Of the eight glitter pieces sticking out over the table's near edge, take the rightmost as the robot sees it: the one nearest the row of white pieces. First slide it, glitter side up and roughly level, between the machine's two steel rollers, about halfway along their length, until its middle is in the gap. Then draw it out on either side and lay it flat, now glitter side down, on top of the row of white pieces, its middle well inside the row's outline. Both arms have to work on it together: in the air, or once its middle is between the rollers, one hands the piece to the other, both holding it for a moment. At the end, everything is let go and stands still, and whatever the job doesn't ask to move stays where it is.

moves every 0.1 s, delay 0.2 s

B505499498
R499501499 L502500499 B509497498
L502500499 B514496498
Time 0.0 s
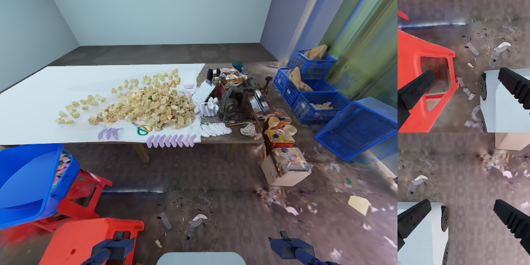C549 R607736261499593536600500501082e612632156 L400736262503593536600498498083e392632157 E500550

B517494498
B518494499
B518493499
B518493499
B518493498
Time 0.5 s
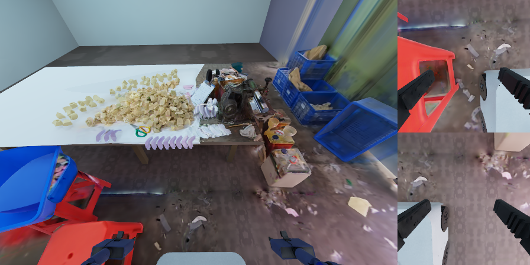C548 R606736266499593536600500502082e612632160 L399737266503593536600498499083e392632161 E500550

B518493498
B518494499
B518494499
B519494499
B519493498
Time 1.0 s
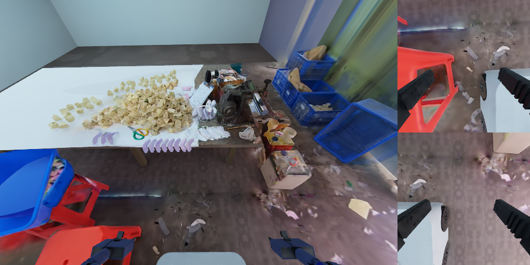C548 R605735265499593536600500502082e611631159 L398735264502593536600498499083e391631158 E500550

B519493498
B518493498
B518493499
B518494499
B518494499
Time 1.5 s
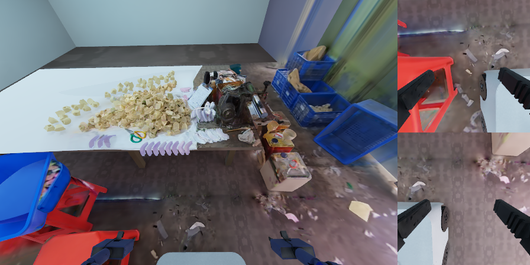C549 R606736264499593536600500502082e612632158 L400737263503593536600498499083e392632158 E500550

B518494499
B518493498
B518493498
B518493498
B518493499
